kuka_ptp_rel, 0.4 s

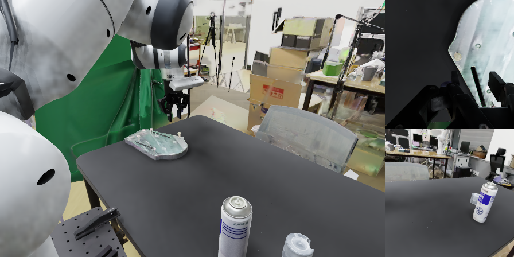R joints 27 55 25 -72 -22 121 -37, 546 514 120, 1 0 -100, -100 0 -1, 44. Camera 79 -248 506, 53 72 -44, 81 -59 0

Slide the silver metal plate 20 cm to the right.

PTP_REL {A1 0.42, A2 4.69, A3 -1.14, A4 3.53, A5 -0.62, A6 1.34, A7 -1.09}
GRIP(44.5)
